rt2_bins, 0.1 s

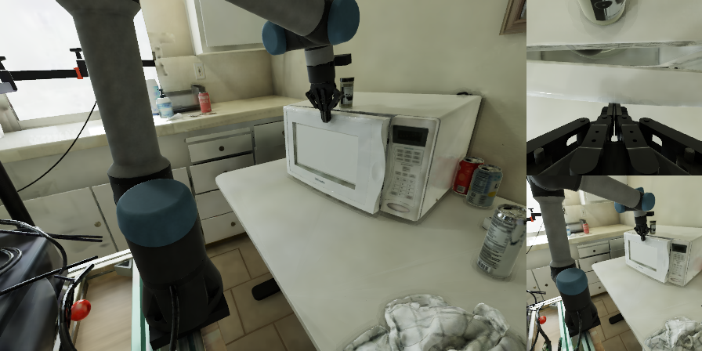R 513 227 303, 18 4 -98, 23 -97 0, 1. Camera 28 -392 469, 35 84 -42, 90 -42 -9

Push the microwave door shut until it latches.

0 129 127 128 128 128 129 254
